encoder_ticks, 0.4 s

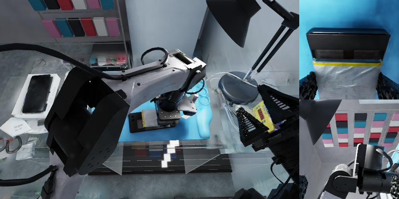R joints -44 15 15 0 -66 91, 219 -226 250, 93 37 0, -1 2 -100, 94. L joints -46 129 103 -71 -5 36, 287 -47 29, -3 16 -99, -99 -12 1, 65. Camera 53 -8 572, 49 0 -87, -2 -100 -1
1546,2223,2222,2049,1292,3086,94,1523,3518,3218,1236,1990,2457,65

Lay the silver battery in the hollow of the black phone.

1546,2223,2222,2049,1292,3086,94,1522,3522,3213,1248,1991,2457,59
